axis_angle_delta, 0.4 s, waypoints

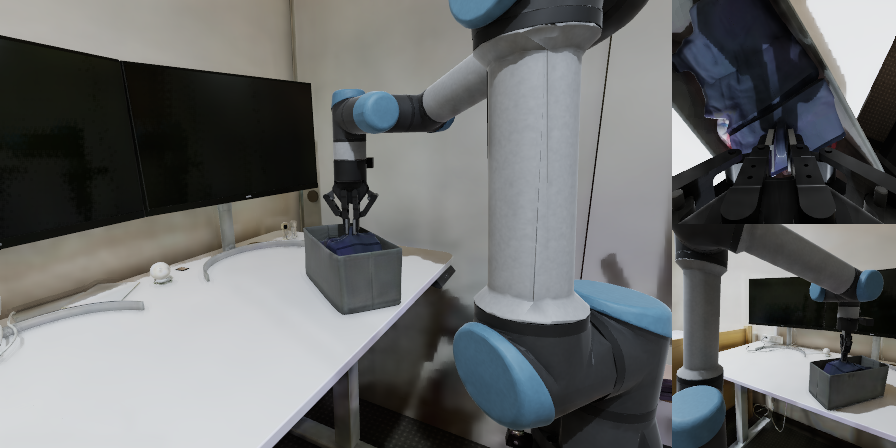R 493 -183 164, -1 1 -100, -93 -36 1, 10. Camera 47 555 366, 54 -81 -22, -84 -55 -3

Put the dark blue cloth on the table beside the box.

position: 0.8 2.4 17.1; rotation: -0.24 -0.75 0.62 0.5; gripper: 0.0
